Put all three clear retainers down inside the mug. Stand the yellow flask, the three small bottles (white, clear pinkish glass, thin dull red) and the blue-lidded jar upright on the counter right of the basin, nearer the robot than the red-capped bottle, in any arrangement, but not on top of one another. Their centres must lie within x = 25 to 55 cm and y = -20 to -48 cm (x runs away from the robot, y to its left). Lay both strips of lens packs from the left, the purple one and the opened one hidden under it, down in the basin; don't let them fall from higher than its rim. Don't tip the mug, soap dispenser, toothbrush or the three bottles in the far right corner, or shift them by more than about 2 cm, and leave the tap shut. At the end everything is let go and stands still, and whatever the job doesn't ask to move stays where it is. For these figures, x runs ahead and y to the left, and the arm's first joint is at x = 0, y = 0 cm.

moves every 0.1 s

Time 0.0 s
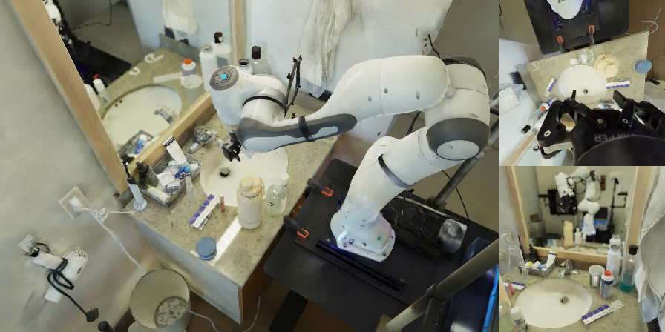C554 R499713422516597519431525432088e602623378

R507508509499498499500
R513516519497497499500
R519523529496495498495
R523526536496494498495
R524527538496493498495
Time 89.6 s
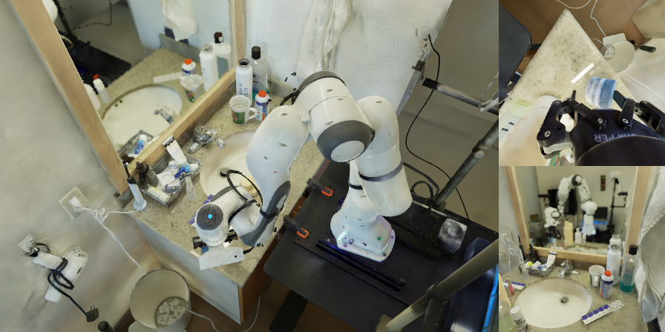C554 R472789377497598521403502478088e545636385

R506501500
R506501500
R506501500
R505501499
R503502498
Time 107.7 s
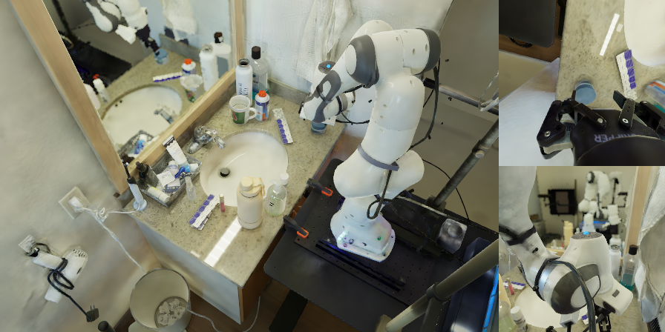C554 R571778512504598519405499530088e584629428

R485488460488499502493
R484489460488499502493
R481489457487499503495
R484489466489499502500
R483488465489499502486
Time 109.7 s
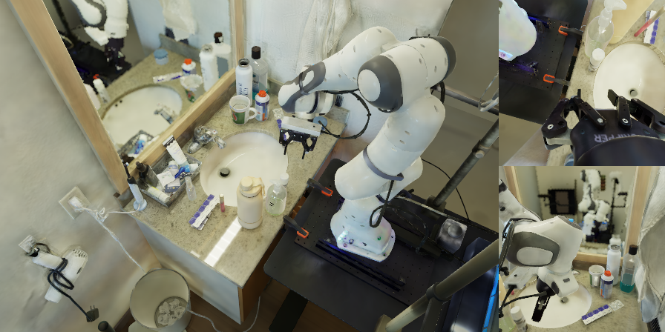C554 R542768456488592463405500530067e584622404

R483488463489499503500
R483488463489499504500
R483488464489499504500
R485489468491499503500
R489490476493499502500
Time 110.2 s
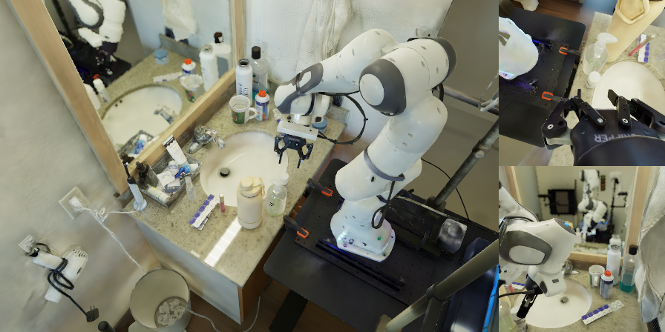C554 R537766444485587452405500530067e584621402

R490491479494499502500
R491491482494499502500
R492491483495499502500
R492491485495499502500
R493492486495500502500
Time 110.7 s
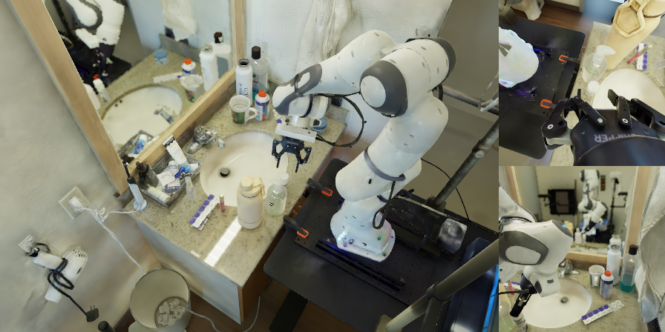C554 R534765439484584448404500530067e584621402

R493492487496500502500
R493492487496499502500
R494492488496499501500
R495492490497499501500
R496493493
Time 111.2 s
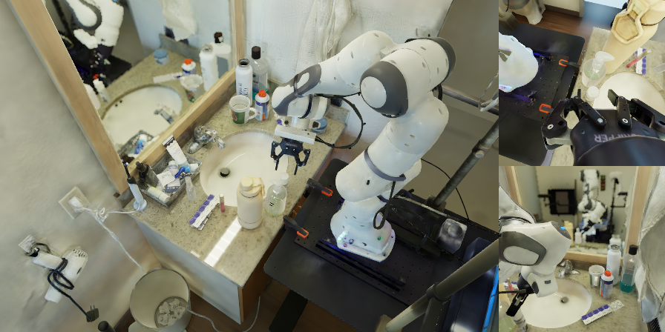C554 R533764436483582446404500530067e584621401

R496493495
R497493495
R497493495
R497493495
R497494497
R498496499
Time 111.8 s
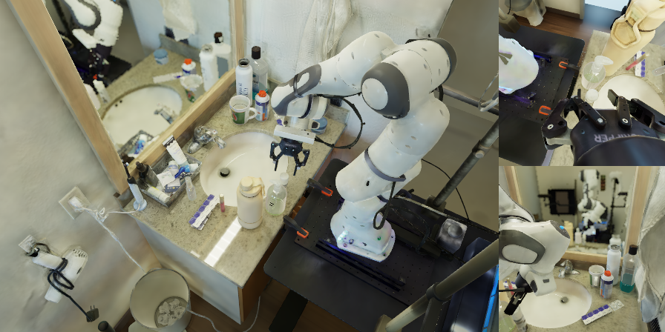C554 R532763434483581444404500529067e584621400

R500498501
R501499502
R501500502
hold
hold
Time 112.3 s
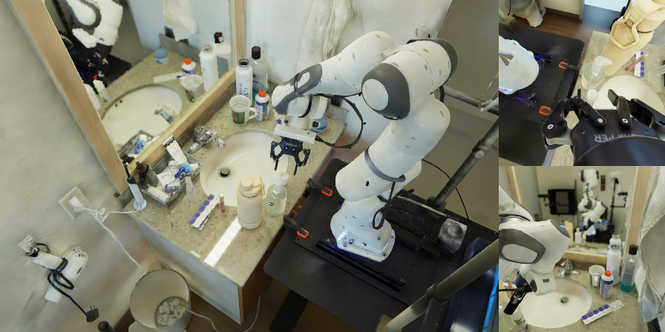C554 R532763435483581444404500529067e584621400

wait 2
R499507501
R500514501
R500521501
R500527502
R500531503
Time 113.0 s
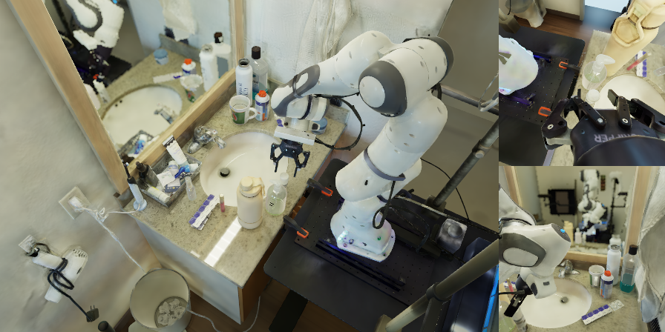C554 R533765434483581443404500529067e583621402

R500531503
R500525503
R499522503
R499520504
R498519505
